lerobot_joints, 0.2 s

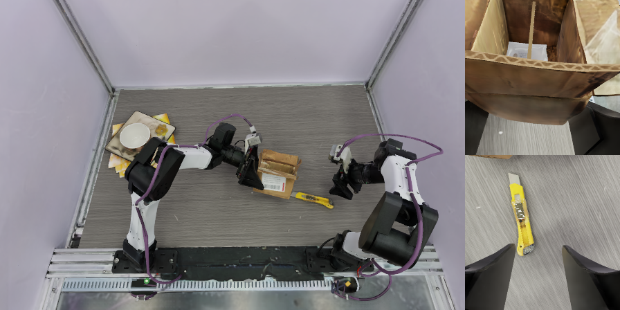R joints -26 77 49 -64 -44 -90, 222 -309 104, 30 63 -71, 90 -44 -2, 58. L joints -36 120 66 16 71 -4, 248 -75 89, -35 -92 -19, -76 16 63, 80. Camera -171 -2 956, 51 3 -86, 0 -100 -3
{"right_j1.pos": -26.0, "right_j2.pos": 76.6, "right_j3.pos": 49.4, "right_j4.pos": -63.7, "right_j5.pos": -44.2, "right_j6.pos": -89.6, "right_grip.pos": 67, "left_j1.pos": -35.6, "left_j2.pos": 119.7, "left_j3.pos": 66.0, "left_j4.pos": 16.5, "left_j5.pos": 71.1, "left_j6.pos": -3.8, "left_grip.pos": 93}

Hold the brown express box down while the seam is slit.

{"right_j1.pos": -30.2, "right_j2.pos": 76.6, "right_j3.pos": 56.5, "right_j4.pos": -71.9, "right_j5.pos": -39.9, "right_j6.pos": -91.0, "right_grip.pos": 67, "left_j1.pos": -36.6, "left_j2.pos": 122.8, "left_j3.pos": 71.8, "left_j4.pos": 12.4, "left_j5.pos": 72.9, "left_j6.pos": -14.5, "left_grip.pos": 80}
